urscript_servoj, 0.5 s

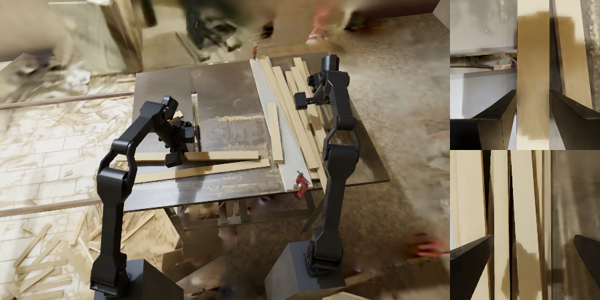R joints -13 137 129 -56 1 -13, 554 -432 92, 42 -12 -90, -3 -99 12, 86. L joints -19 136 116 -70 21 74, 418 88 35, -10 -34 -93, -99 8 8, 30. Camera -139 -27 900, 54 -3 -84, -10 -99 -2
servoj([-0.2308, 2.3970, 2.2557, -0.9745, 0.0241, -0.2269]) # right
rq_move(0) # right
servoj([-0.3392, 2.3659, 2.0316, -1.2166, 0.3691, 1.2968]) # left
rq_move(167) # left

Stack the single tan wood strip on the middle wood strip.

servoj([-0.3503, 2.2984, 1.9424, -1.1640, 0.3648, 1.2642]) # left
rq_move(199) # left
